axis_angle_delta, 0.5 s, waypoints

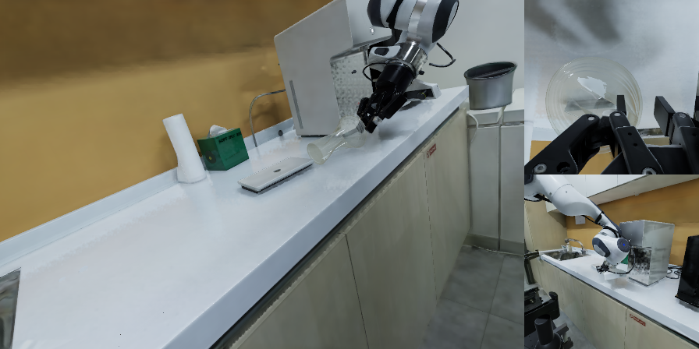R 517 -171 58, 29 72 -63, -91 40 3, 30. Camera 189 441 214, 75 -59 -30, -66 -71 -27

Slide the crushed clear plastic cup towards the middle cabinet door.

position: 0.9 1.3 -1.6; rotation: -0.49 -0.08 -0.87 1.9; gripper: 1.3
